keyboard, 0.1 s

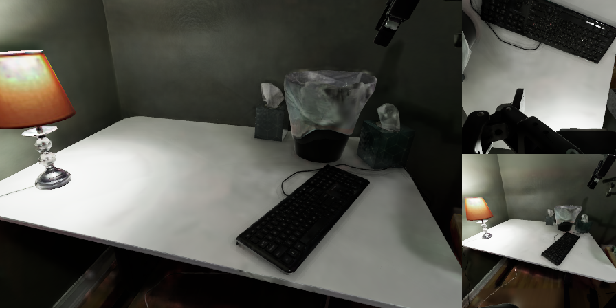R 245 33 507, -21 94 27, -40 17 -90, 88. Camera 451, 0 43 90, 100 0 0

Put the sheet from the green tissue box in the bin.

> d6 f8 w10 e1
